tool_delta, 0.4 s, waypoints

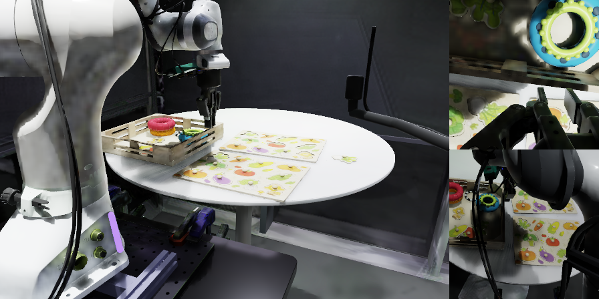R -46 293 1083, 1 100 0, 35 0 94, 27. Camera 371, 0 33 94, 100 0 0

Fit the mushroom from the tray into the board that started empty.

R662478494501502553499
